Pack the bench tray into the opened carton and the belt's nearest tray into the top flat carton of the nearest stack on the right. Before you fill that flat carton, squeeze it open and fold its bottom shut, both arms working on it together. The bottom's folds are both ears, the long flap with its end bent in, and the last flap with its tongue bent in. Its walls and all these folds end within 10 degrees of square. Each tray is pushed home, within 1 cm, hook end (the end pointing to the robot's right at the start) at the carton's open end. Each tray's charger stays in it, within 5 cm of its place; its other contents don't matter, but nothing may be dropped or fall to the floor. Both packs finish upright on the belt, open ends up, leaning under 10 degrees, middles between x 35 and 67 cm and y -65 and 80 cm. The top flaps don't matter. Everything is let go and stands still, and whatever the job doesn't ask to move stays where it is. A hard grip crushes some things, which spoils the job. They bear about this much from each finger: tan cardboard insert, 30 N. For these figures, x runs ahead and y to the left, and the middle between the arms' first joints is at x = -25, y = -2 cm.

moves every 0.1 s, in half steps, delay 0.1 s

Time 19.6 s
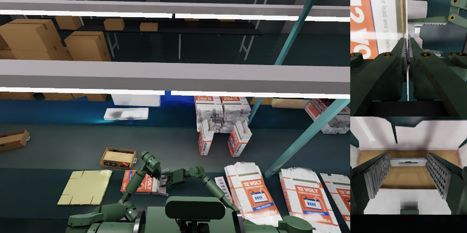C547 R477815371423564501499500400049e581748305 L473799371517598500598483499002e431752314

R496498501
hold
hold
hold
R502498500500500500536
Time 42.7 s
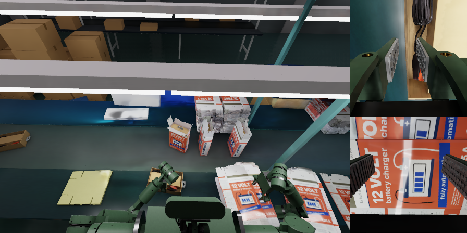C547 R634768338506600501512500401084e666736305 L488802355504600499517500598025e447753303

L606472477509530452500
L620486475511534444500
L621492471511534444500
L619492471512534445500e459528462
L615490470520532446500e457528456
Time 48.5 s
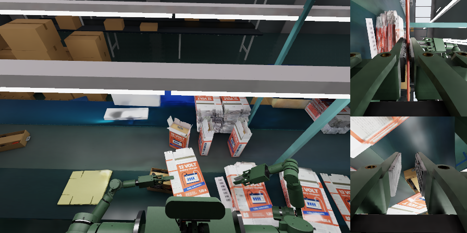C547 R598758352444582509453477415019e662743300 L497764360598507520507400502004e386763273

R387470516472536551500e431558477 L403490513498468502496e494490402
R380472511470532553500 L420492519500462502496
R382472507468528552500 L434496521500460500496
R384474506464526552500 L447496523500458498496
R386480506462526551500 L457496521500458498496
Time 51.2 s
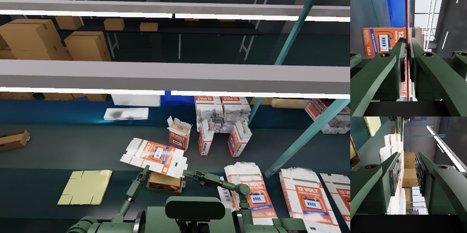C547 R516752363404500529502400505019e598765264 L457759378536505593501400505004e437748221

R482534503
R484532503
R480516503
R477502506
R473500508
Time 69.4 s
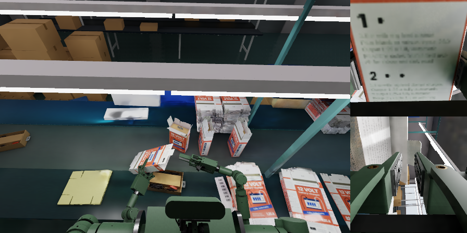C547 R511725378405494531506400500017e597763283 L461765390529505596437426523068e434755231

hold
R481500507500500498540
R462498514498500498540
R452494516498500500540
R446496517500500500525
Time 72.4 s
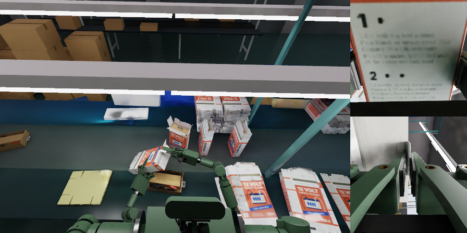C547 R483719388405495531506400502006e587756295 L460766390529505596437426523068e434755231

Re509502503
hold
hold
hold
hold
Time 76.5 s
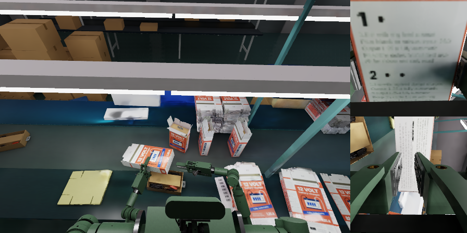C547 R514752374409529529474404513017e604764285 L461760390528505596481402511068e434755231

R596538479497500494500e531510467 L500498500501502508490
R576530482497502496500 L500498500503502506490
R555522487
R535516492 L500500500501500504490
R517508495 L500498500
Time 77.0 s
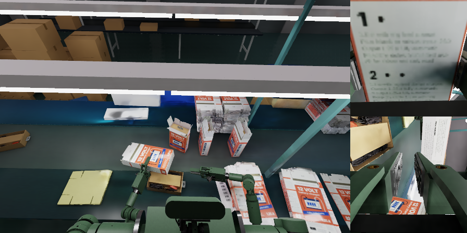C547 R532760369410532529471405515017e612766278 L461759390529505596486401509068e434756231

R506502499
hold
hold
hold
hold
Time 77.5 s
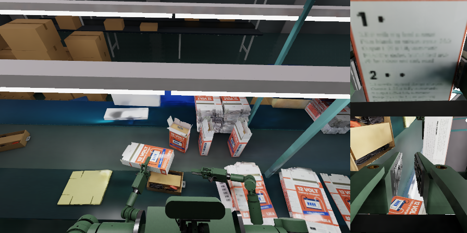C547 R533760369410532529471406515017e613766278 L461759390529505596486401509068e434756231

hold
hold
R495508497499498492535 L492502499502500514490
R491514493497496484535 L482504499506500525490
R489516494497498482525 L465504499511500545490
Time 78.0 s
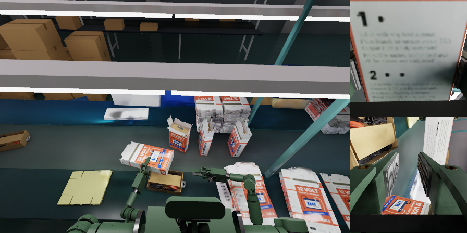C547 R532761368411537528466407515035e613766279 L459759390528506596493401508068e432756231

R489516496497498482507 L454506501514500563490
R487520492495496479500 L448506502515502570490
R484526490494496473500 L445506501516502574490
R482526491496496472500 L445506501518500574490
R482526491496496472500 L445506501518500574490
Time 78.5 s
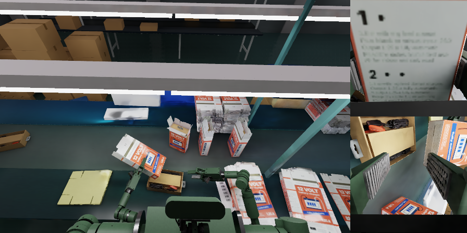C547 R529768366421557523446418518050e612764289 L446761390524509597554416494068e422758230

R482526491494496473500 L445508501516502576490
R482524491494494473500 L443508501516502576490
R482524491496494472500e462478541 L443510499516500574490
R482524491496496472500e457478533 L445516497516500574490
R480524491494496473500 L446520494514500575490
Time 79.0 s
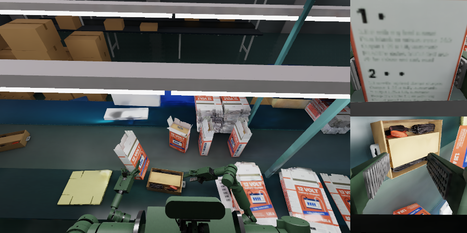C547 R524777363441579515423439519050e603757302 L429764390518508598597484484069e413757229

R482526491496496472500 L446524492514500575490
R482526491496496472500 L446530490514500577490
R482526489494496473500 L443536487514498577490
R484524490496496472500 L445540485514498575490
R482524491496496472500 L445548483512496573490
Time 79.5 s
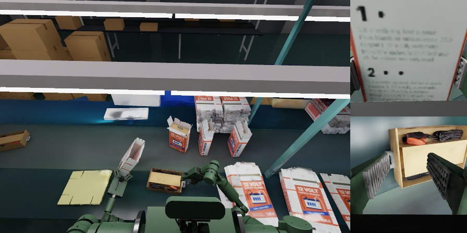C547 R520784360462592509410461519050e594750310 L415771388513505599585551486069e418756228

R482524491494496473500 L446556476512494573490
R485524492494496475500 L447564472512494575490
R485522492496496476500 L449566474512496573490e532508533
R486522490496496474500 L451564473511496569490e512512535
R489516492497496480500 L458552478509496557490
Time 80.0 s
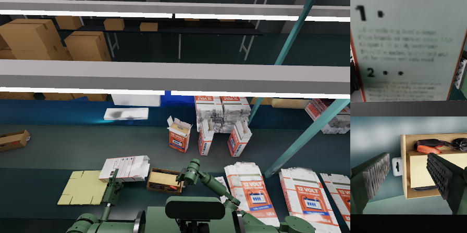C547 R516792357489599502402489516050e581739316 L400789379507500600522598499069e432757236

R489510494498498486500e480466517 L467546483508496547490
R491510495498498488500e485466519 L476532488505496534490
R496510501498498488500 L483520493503498520490
R498506498499500492500 L493510497502500510490
hold
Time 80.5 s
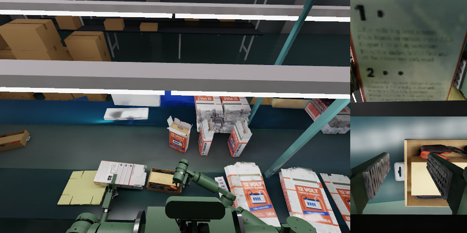C547 R514794356500600500401500514050e575731319 L394797376506497600494600503069e432759241

hold
hold
hold
R502516498500500500470
R505534493500500500470
R507540491498500500480
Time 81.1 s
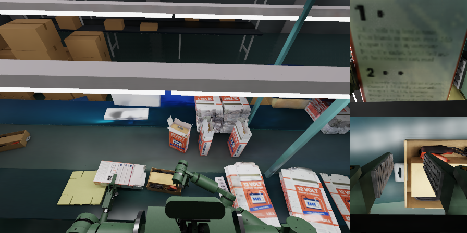C547 R515798356500600501401500515022e575732318 L394797376506497600494600503069e432759242

R507540493
R503538495500500500506e519510503
R502534498e517506507
R505532503
R502532500
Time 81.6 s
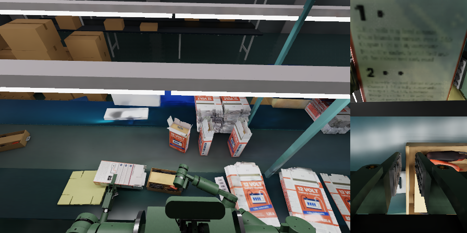C547 R515808355500600500401500515018e578736317 L394797376506497600494600503069e432759242

R500532498
R500532498
R502530500
R502528500
R500516498e507498507
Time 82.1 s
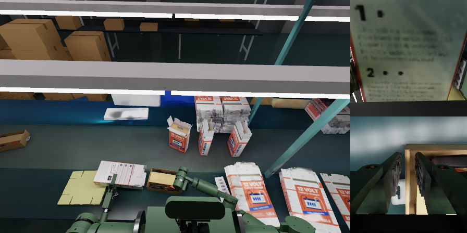C547 R515816355500600500401500515018e579737316 L394797376506497600494600503069e432759242

Re508496509
R503500504
hold
hold
hold
R500500500500498500481
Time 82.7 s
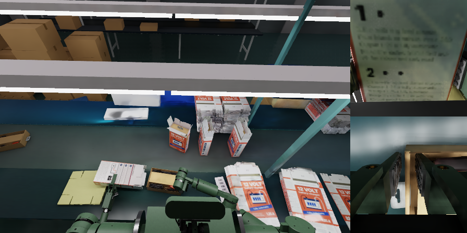C547 R515817355500600500401500515019e579737317 L394797376506497600494600503069e432759242

R500500500500498500481
R500500500500500500490
hold
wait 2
R502500500501500508496
R504500499502500514496
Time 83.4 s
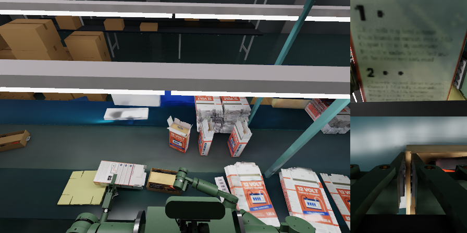C547 R516817355497600500401497514004e582739316 L394797376506497600494600503069e433759242

R508502499503502516496 L512500498500498498490
R506502499503502518496 L521500495
R506502499503502518496 L523502494499498496490
R508502499501500518496 L523502494499498494490
R506502499501500516496 L514500496
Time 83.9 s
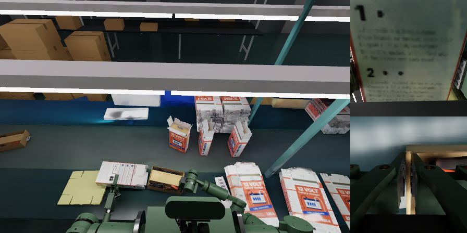C547 R517817354480598503403480513005e594747314 L399797375504497600497600503069e436758241

R506502499502502514496
R504502497501500508496
hold
hold
hold
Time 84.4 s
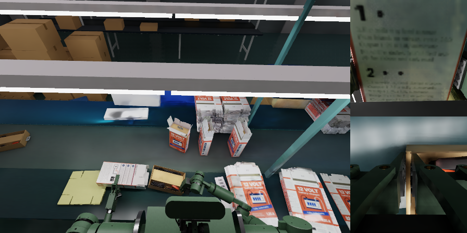C547 R518817354474597504404474513005e600751311 L400797375504497600497600503069e438757241

hold
L514502500
L526502498
L528500500
L529498503
L518488511
L507480519e495500493
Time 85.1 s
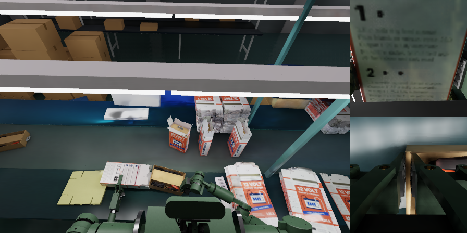C547 R518817354474597504404474513005e600751311 L406796376504497600497600503069e442756241

L513484516e496498490
L521492507
L526500500
L530506495
L529512491
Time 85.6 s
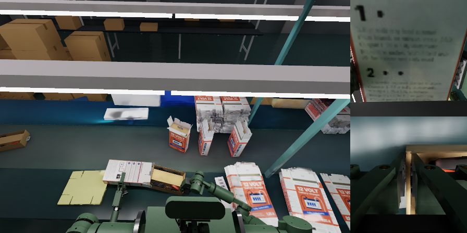C547 R518817354474597504404474514005e600751311 L412794378504497600497600503069e444754240

L524516486e498496486
L520516485e491498481
L520518485
L519508493
L520500497
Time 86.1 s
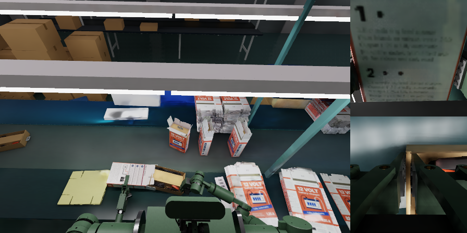C547 R518817354474597504404474513005e600751311 L418798375504497600497600503069e445753237

L520496499
L518496499e494496485
L512490500e487498480
L506484499
L504484501501500506490
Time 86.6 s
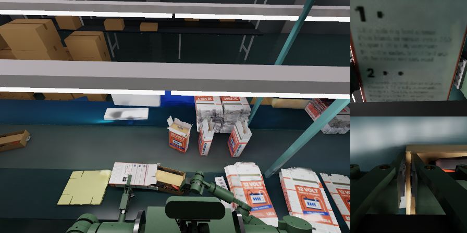C547 R517817354474597504404474513004e600751311 L422796375504498600497600503069e446751235

L508484501502500510490
L510480500500500514490e499492484
L512478500501500518490e497492480
L513488506502500512490
L511498517499502506490
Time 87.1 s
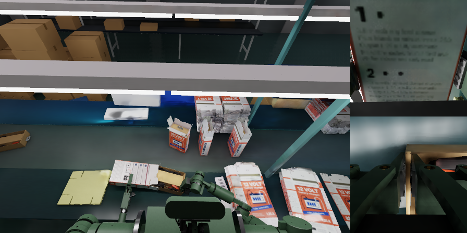C547 R517817354474597504404474514004e600751311 L424792375504497600482598503069e446750232

L517500516499506506490e477510496
L524500510499508506490e470510489
L532502507499510504490
L531504505498510502490
L529506502498508500490
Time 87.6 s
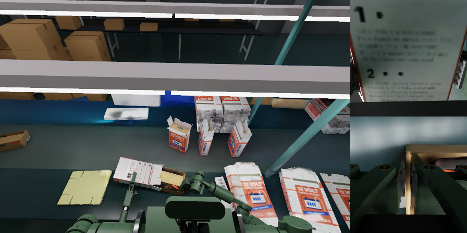C547 R518817354474597504404474514004e600751311 L431792379511499599478597503069e442752231

L528506500498506500490
L516504499e487502494
Le487504494
hold
hold
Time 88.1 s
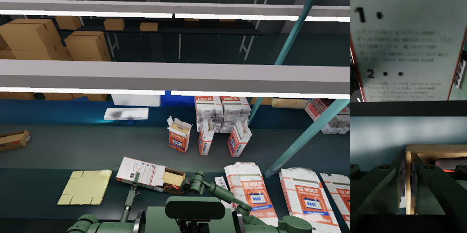C547 R518817354474597504404474513004e600751311 L435793378514500599478597503069e440752231

hold
R500496500 L516500499500502500490
R500492500 L532502499500504502490
R498492502 L538504498
R498492502 L540506496500502500490
R500492500 L547506492e507494493
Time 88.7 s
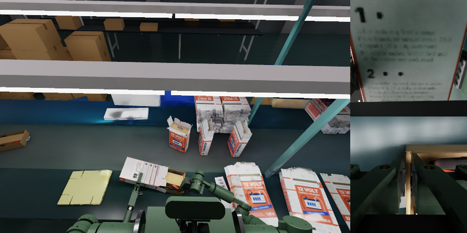C547 R518816354474597504404474514004e600751311 L443794378516500599477597503069e443751231

R500492500 L553506491498502502490e509492492
R500492500 L555508491
R500492500 L553508491
R498496500 L553512491
L553514491e511496502
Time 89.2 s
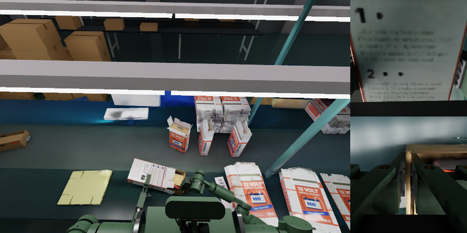C547 R517814354474597504404474513004e600750312 L458796375517501599476597503069e448748230

L545512493e498502500
L538512494
L520506497
hold
hold
